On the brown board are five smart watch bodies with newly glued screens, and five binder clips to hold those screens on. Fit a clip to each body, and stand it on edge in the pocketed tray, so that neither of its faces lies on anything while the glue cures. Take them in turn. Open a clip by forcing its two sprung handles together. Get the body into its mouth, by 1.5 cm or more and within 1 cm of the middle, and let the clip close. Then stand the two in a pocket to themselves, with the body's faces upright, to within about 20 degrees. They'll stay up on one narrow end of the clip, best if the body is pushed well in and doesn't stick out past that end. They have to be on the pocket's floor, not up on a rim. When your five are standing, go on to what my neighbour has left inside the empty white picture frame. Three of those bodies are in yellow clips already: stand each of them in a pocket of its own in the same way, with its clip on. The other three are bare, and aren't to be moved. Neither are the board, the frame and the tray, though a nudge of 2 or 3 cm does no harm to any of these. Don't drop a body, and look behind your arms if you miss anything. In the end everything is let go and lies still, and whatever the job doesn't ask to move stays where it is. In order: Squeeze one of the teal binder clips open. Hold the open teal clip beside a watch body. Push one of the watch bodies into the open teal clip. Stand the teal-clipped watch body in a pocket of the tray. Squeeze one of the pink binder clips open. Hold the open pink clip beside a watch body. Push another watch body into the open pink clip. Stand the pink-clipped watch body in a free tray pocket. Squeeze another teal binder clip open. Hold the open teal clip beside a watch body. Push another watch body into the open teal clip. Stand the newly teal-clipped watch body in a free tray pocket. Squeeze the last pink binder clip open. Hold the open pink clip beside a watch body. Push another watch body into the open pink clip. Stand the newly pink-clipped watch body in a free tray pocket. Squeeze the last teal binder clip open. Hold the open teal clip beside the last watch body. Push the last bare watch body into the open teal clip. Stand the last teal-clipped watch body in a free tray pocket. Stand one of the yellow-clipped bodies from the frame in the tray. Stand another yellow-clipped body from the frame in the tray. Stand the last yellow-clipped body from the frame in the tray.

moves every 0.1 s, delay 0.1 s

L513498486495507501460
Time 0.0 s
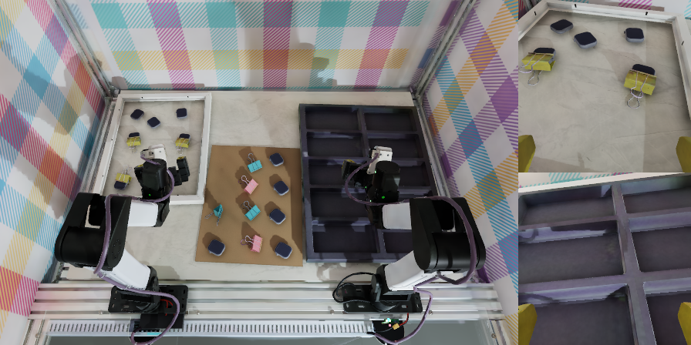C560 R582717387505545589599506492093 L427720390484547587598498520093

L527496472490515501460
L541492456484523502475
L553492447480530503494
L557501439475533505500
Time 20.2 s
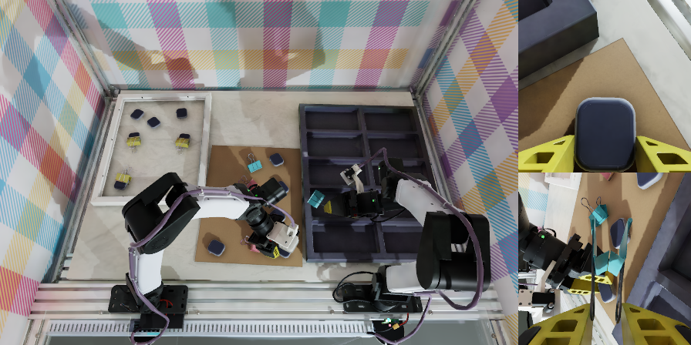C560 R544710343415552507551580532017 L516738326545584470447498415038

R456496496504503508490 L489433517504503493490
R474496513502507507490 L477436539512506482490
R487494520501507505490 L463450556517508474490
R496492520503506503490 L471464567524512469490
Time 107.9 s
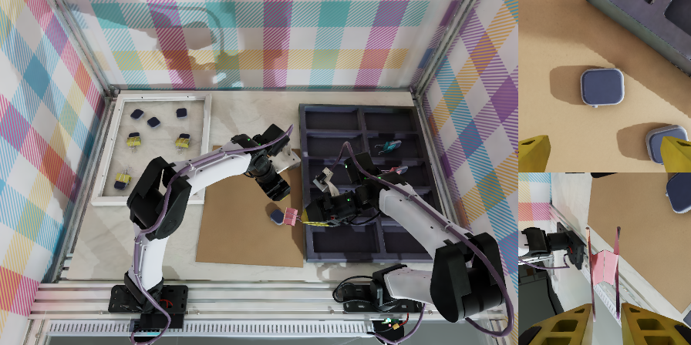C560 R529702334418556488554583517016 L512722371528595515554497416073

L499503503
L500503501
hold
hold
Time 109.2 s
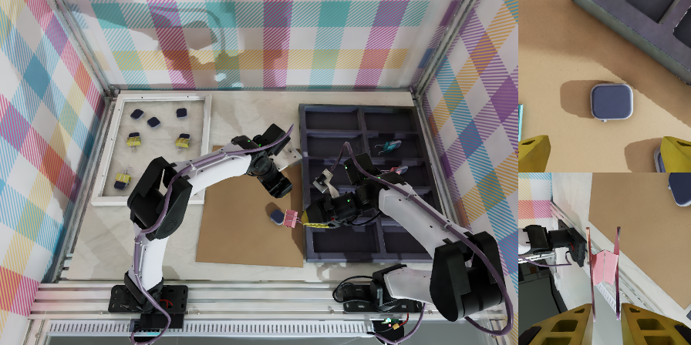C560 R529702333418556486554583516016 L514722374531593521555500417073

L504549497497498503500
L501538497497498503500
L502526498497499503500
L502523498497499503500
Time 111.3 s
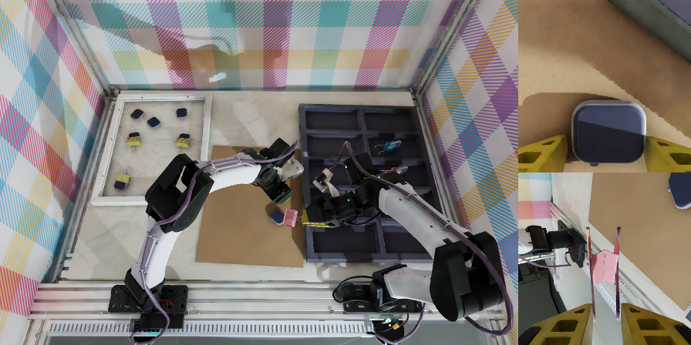C560 R529702333418556487554583516016 L516738374527594519557500418048

L498501499499500500493
L498500499499500500488
L498500499499500500488
L499484500501500499489
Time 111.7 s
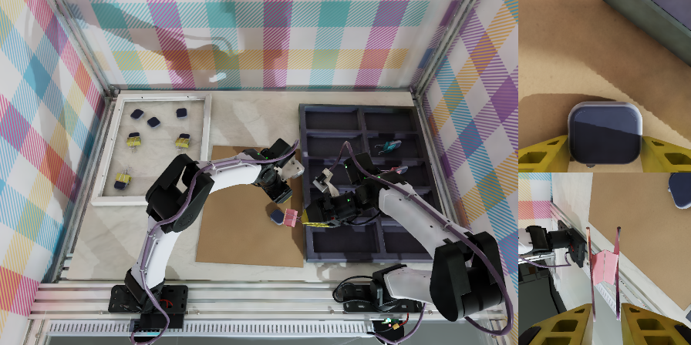C560 R529702333418556487554583516016 L516738374527594519557500418045

L500468501502500498490
L496451493501506497490
L492434486501512497490
L485436468505529490490
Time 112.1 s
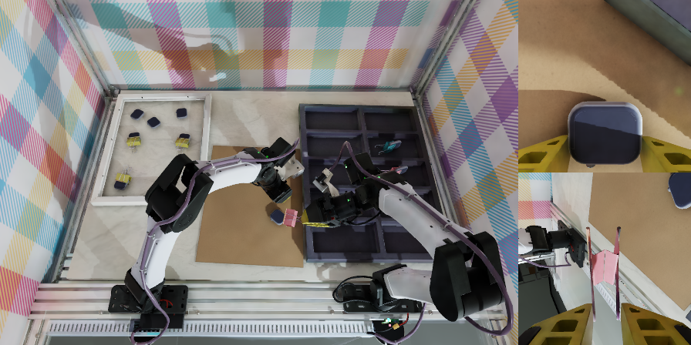C560 R529702333418556487554583516016 L515736373526595517556500417045

L481445454509544484490
L475463441514553480490
L478476442518557477490
L490476448523556473490
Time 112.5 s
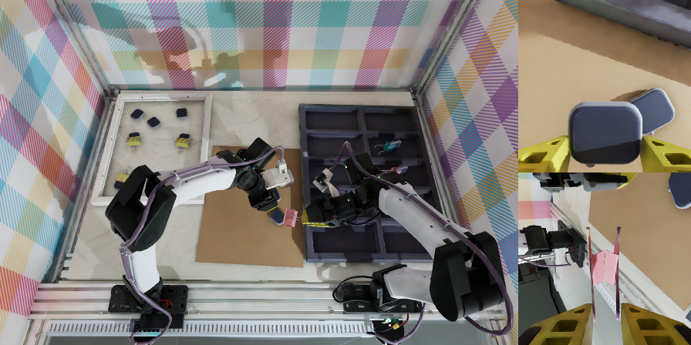C560 R529702333418556487554583516016 L507724359540591508524498403045

L500469454527553470490
L517463468524539472490
L528461478520526476490
L527467490514516482490
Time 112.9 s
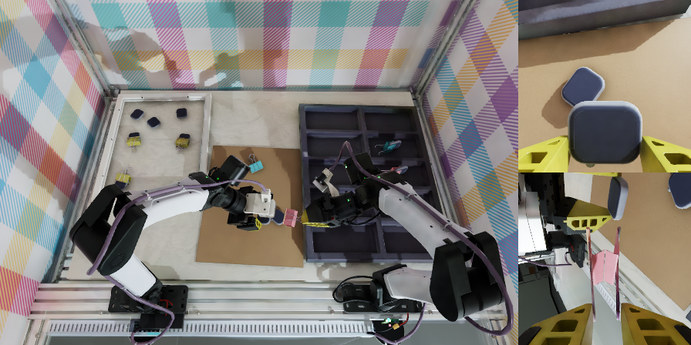C560 R529702333418556487554583516016 L504722345559580500483512402045

L518475492509510487490
L508481495506507491490
L505483495505505492490
L504484494504505493490
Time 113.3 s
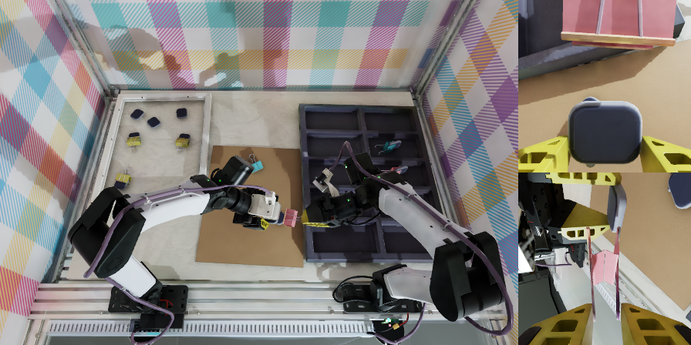C560 R529702333418556487554583516016 L509719345565576500478519404045

L503484494504505493490
L503486495504504494490
L503491497503503496490
L501497498
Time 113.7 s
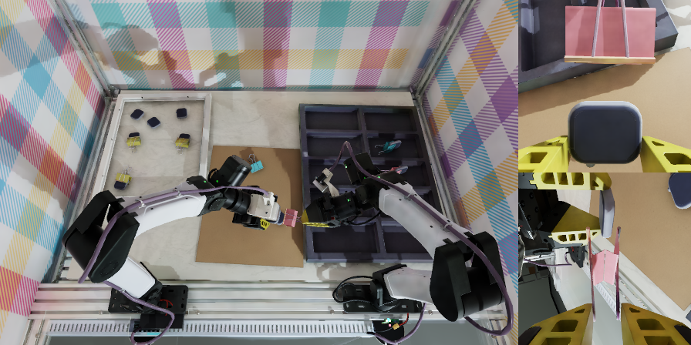C560 R529702333418556487554583516016 L509715344569572501476524406045

L501500499
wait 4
L505497499499500498490
L511493498499500496490
L515491497499499495490
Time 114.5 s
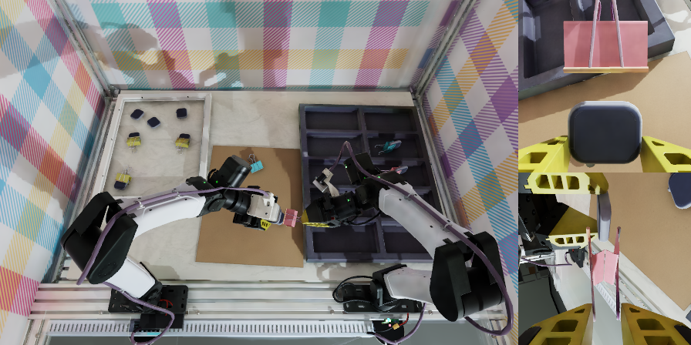C560 R529702333418556487554583516016 L510714343571571500475525407045

L517490496499498494490
L517490497499497495490
L516491498499496496490
L511493501499495498490
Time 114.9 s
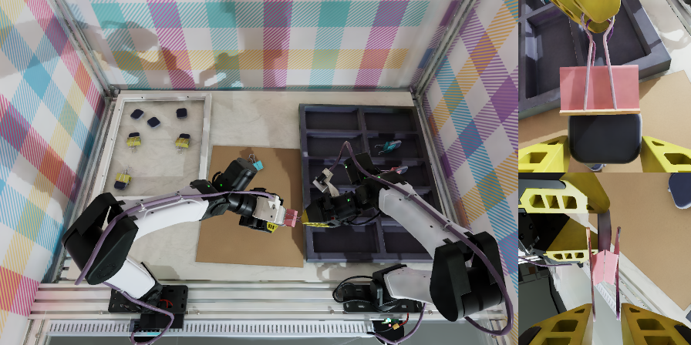C560 R529702333418556487554583516016 L515712340574567499474527407045

L508494504499494500490
L504496507500494500490
L502496509500494501490
L502496510501494500490
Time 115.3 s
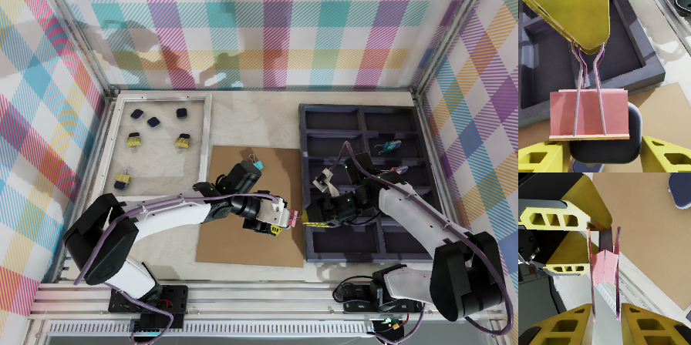C560 R529702333418556487554583516016 L517711338575566498474526407045

L502496510501495500490
L502496510501495500490
L502496510501495500490
L502496509501495500490
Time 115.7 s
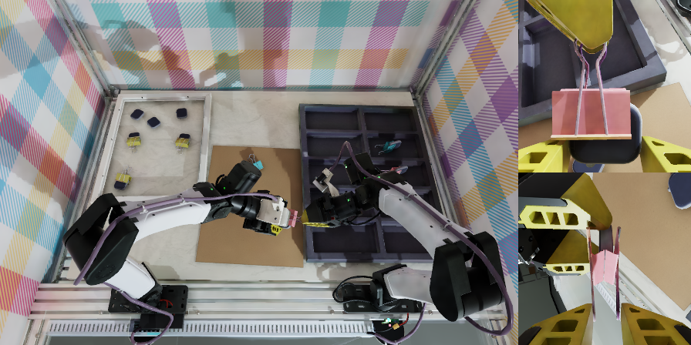C560 R529702333418556487554583516016 L517711338574567499475526407045

L502496508501497500490
L502495506
L502496504
hold
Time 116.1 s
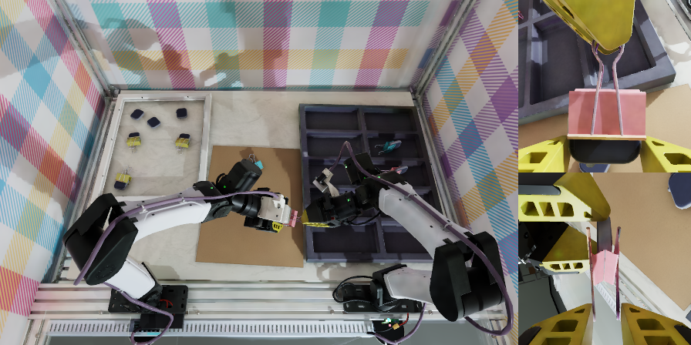C560 R529702333418556487554583516016 L518710340575567502478527406045

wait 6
L500502499
hold
hold
R500500500500500500538
R500500500500500500538
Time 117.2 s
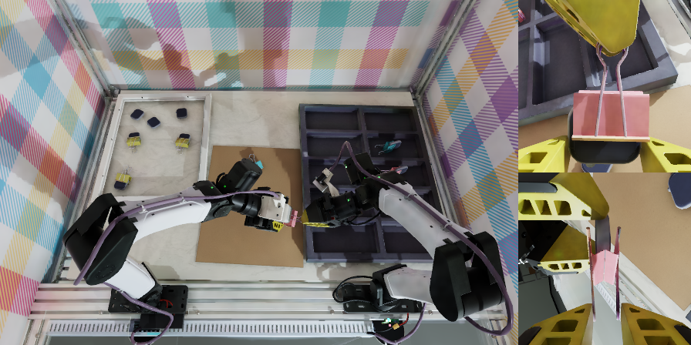C560 R529702333418556487554583516021 L518710340575567502478527406045

R500500500500501500527
L499502499
L499503498
L499502498
R497503497495492499500 L499502498
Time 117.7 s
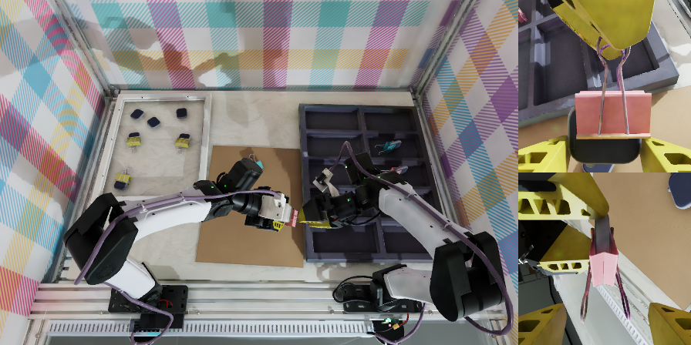C560 R529702333418556487554583516053 L518709341575566502478527406045

R493505495490482498500 L499502498
R487505500486477498500 L499502498
R485504499484475500500 L498502499
R483503502485479502500 L498502499
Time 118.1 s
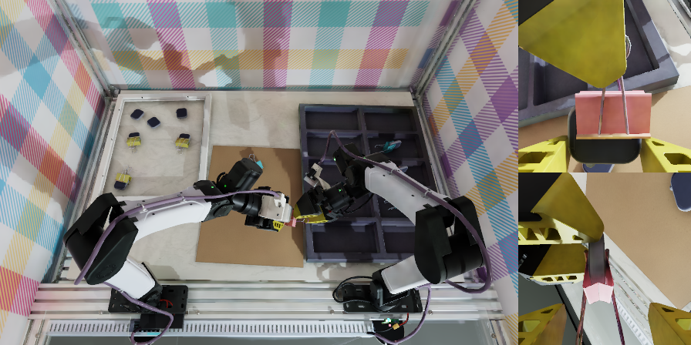C560 R526704337423557471554582517053 L518709341575566502478527406045

R482504506485482503500 L499502499
R488501500488488503500 L499502498
R495497493491493503500 L499502498
R500493487493496502500
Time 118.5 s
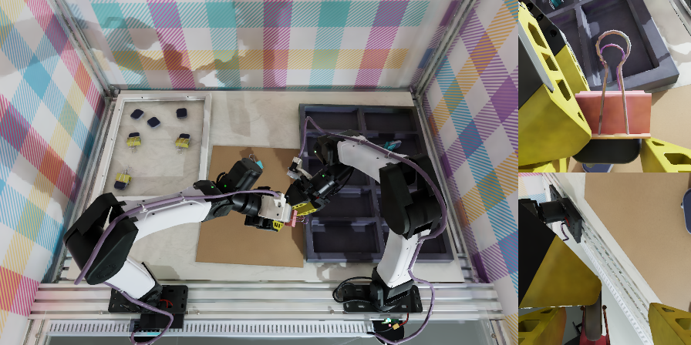C560 R521707342429553454551584518053 L518710341574567502478527406045

R500493489494498502500
R499494491494499502500
R498495492494499502500
R499496493495499501500
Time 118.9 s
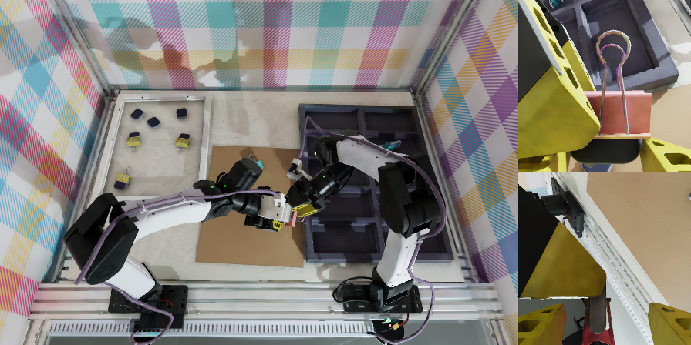C560 R521706341429552451550585518053 L518710341574567502478527406045

R499498495496500500500
R499500497
hold
hold
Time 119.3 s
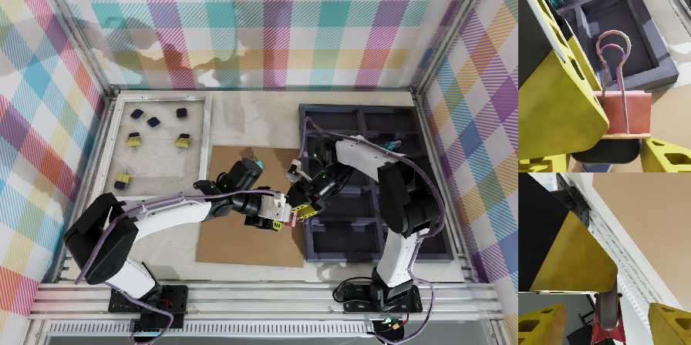C560 R520705339429549450549586515053 L518710341574567502478527406045

hold
hold
hold
hold
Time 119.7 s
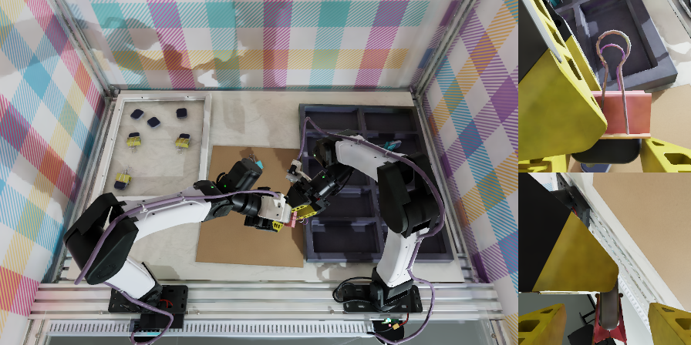C560 R520705339429549449549586515053 L518710341574567502478527406045

hold
hold
R501501500500500500460
R501501500500500500460
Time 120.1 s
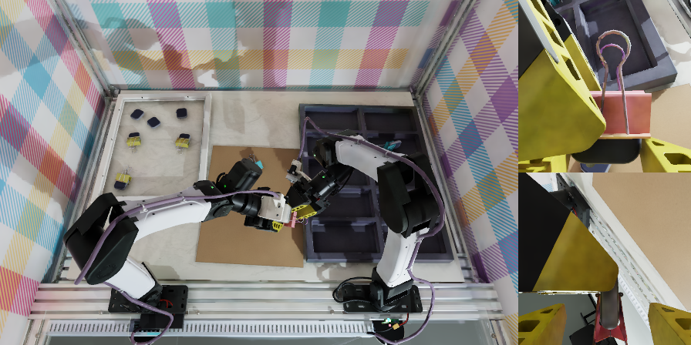C560 R520705339429549449549586514043 L518710340574567502478526406045

R501501500500500500476
R500500500500500501491
R500500500500500501491
R500500500500500501491
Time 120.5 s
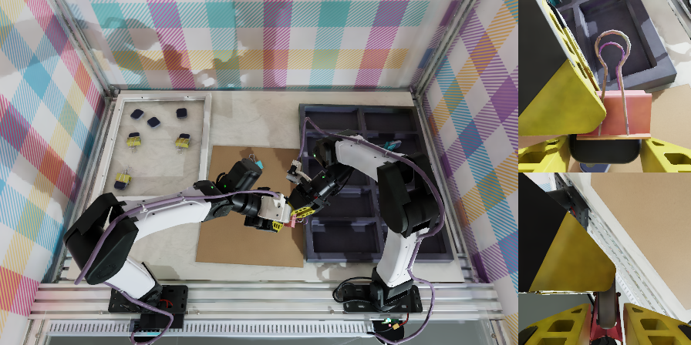C560 R521706339430550449550586514020 L518710340574567501478526406045

L500499501501500500532
L500499501501500500532
L500499501501500500520
hold
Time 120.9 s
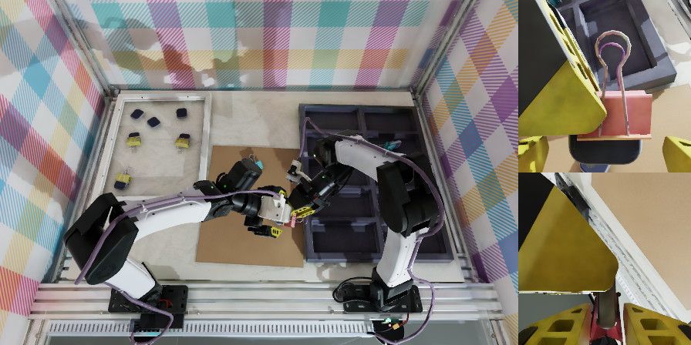C560 R520706339429549449550586514020 L518710340574567501478526406075

hold
hold
L483495503
L465492506
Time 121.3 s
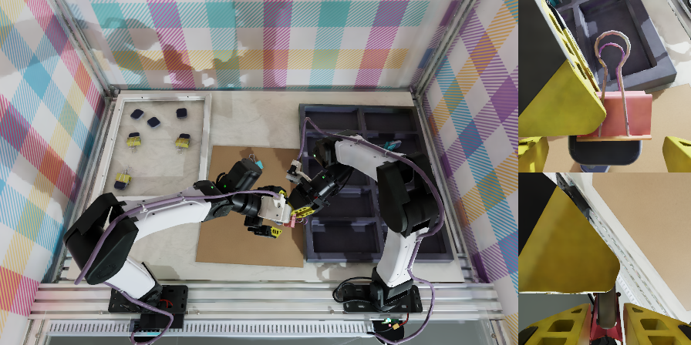C560 R520706339429549449549586514020 L518710340574567501478527406075

L457493512493490505500
L457495517485481509500
R525506499498506480490 L470506520474464516500
R550512498496512460490 L478513527467449521500
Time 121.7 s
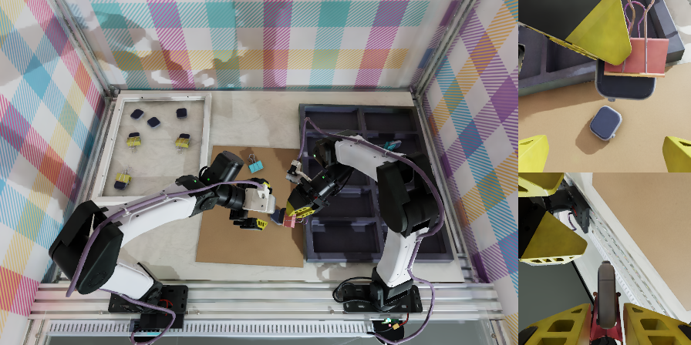C560 R521706339430549449550586514019 L506709346571570506488522403075

R575514498498522442490 L481516537467434523500
R589510499501529432490 L477524540468426524500
R592507498504535432490 L476526538474424522500
R591507499506539434490 L476522539480424520500
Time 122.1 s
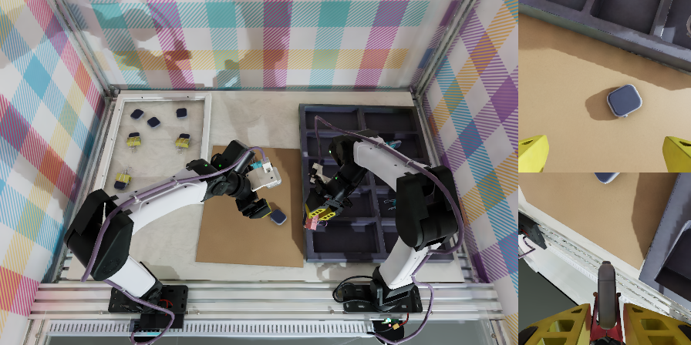C560 R538710339450576459584555499019 L503711356550585518540496408075

R590508500509543438490 L479517540489424517500
R589505502514546441490 L479514541496425516500
R588502505520548444490 L479513541504425514500
R587499509526549447490 L478512542509426513500
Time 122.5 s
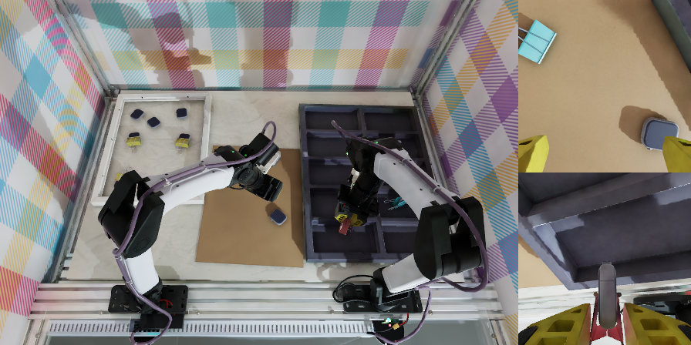C560 R561712336486596475593505465019 L502716368520593530589496454075

R586497514532549449490 L478511542516429510500
R585495517536549451490 L479510543522432509500
R583493518540548453490 L483511538524443507500
R581490519544547454490 L488512535524452507500
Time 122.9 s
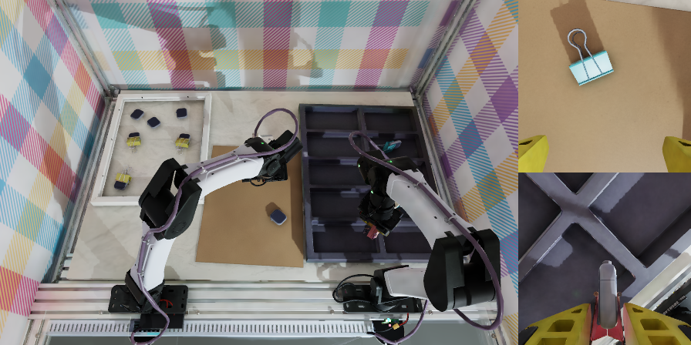C560 R583715334522597491565478427019 L503721382491589544599502516075

R574491512540541458490 L486507521518468507500
R567492506536536462490 L485501511512480507500
R549488508528525472490 L482496502507488508500
R533483513522515479490 L485495501505492508500
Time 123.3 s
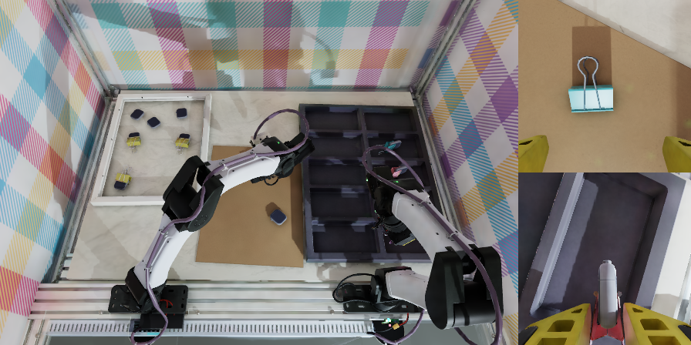C560 R600719330551586497527481405019 L503725389477583550590498544075

R522479518518508484490 L487495501504494508500
R518480516515505487490 L488497501504496508500
R516481513513504488490 L490499500503497507500
R515482512512504488490 L492502499501498506500
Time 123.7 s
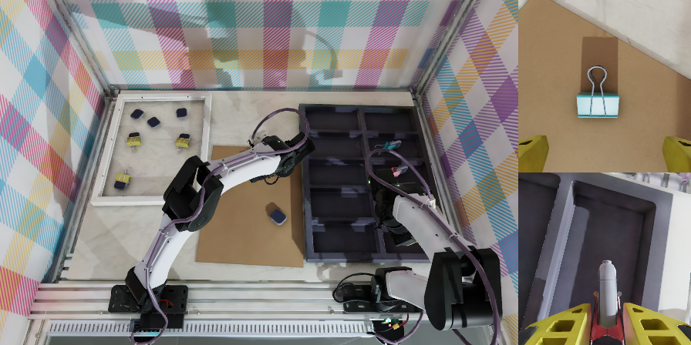C560 R603718331557582500519487403019 L502723389473581552588498548075

R514484510510503489490 L494502499500499505500
R512487507506502491490 L497501500
R509490504504501493490
R506492503502500495490 L501498501
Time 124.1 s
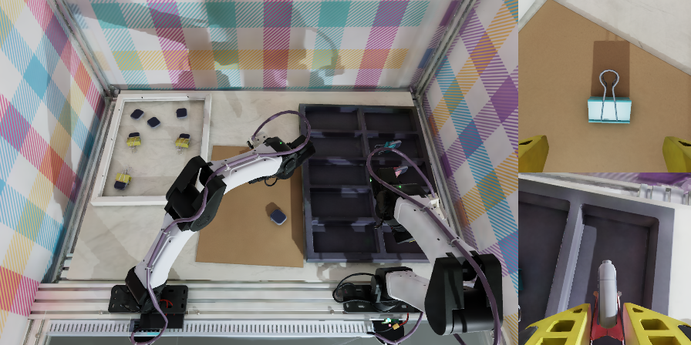C560 R606716333562579505515494401019 L499724389468579552587503549075

R504495502501500497490
R502497501
hold
hold
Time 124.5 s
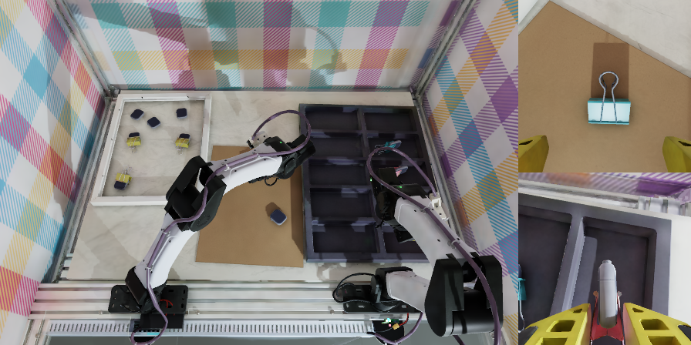C560 R607714333565576506515495401019 L500724389468579552587503549075

hold
hold
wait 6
R498514506503501501490 L501512509502501498500
R497528512506502501490 L502523519503503496500
